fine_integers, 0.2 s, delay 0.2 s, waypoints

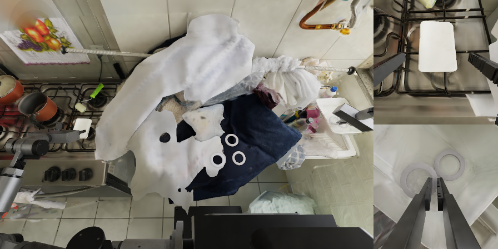R 558 -699 19, 30 -28 -91, -70 -71 -1, 8. L 466 718 100, 57 2 -82, 0 -100 -3, 92. Camera 83 159 893, 47 0 -88, 0 -100 0
55761,-69940,1866,27107,-11170,5917,761,46620,71804,10034,-29743,181,-9360,9168

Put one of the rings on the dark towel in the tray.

55784,-69865,1186,27129,-11119,5832,2384,46620,71806,10009,-29740,110,-9471,9186
